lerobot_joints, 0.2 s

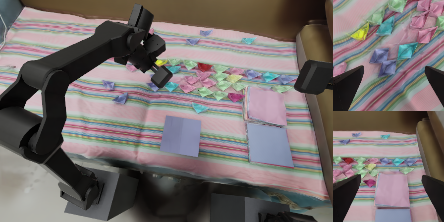R joints 0 69 73 -44 -1 1, 349 -277 288, 77 2 -64, 1 -100 -2, 86. L joints -14 106 84 -43 9 22, 426 152 122, 38 -25 -89, -60 -80 -4, 86. Camera 52 45 600, 42 7 -91, 17 -99 0
{"right_j1.pos": -0.2, "right_j2.pos": 69.2, "right_j3.pos": 73.4, "right_j4.pos": -44.0, "right_j5.pos": -1.1, "right_j6.pos": 0.5, "right_grip.pos": 100, "left_j1.pos": -13.6, "left_j2.pos": 106.0, "left_j3.pos": 84.2, "left_j4.pos": -42.8, "left_j5.pos": 8.7, "left_j6.pos": 22.4, "left_grip.pos": 100}

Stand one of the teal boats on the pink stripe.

{"right_j1.pos": -0.2, "right_j2.pos": 69.2, "right_j3.pos": 73.4, "right_j4.pos": -44.0, "right_j5.pos": -1.1, "right_j6.pos": 0.5, "right_grip.pos": 100, "left_j1.pos": -16.4, "left_j2.pos": 114.6, "left_j3.pos": 87.3, "left_j4.pos": -42.4, "left_j5.pos": 11.0, "left_j6.pos": 27.6, "left_grip.pos": 100}
